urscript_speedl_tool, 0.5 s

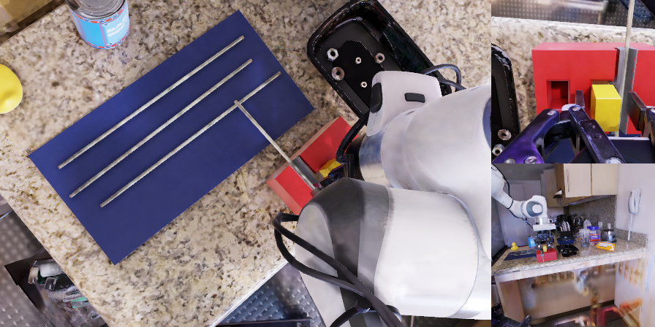R 244 628 55, -1 100 -1, -73 -1 -68, 47. Camera 708, 19 98 11, 98 -19 0

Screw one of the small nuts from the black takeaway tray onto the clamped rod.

speedl(in_tool([0.000, 0.000, -0.001, 0.00, 0.01, 0.00]), a=5)
rq_move(115)
